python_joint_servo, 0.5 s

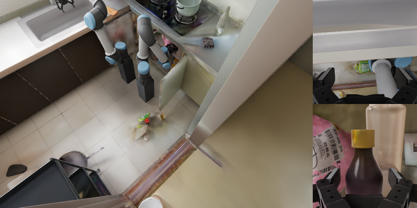R joints -33 -84 147 -63 39 -179, 495 -126 83, 95 30 0, 30 -95 -1, 69. L joints -255 -76 39 -26 -86 17, -247 527 496, 5 -46 -89, 100 -4 8, 85. Camera -623 -1073 1486, 30 33 -89, 75 -66 0
right.servo_j([-0.581, -1.459, 2.563, -1.098, 0.678, -3.131])
right.gripper.move(0.069)
left.servo_j([-4.448, -1.330, 0.683, -0.451, -1.502, 0.302])
left.gripper.move(0.085)

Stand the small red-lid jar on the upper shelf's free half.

right.servo_j([-0.909, -1.753, 2.629, -0.825, 0.163, -3.099])
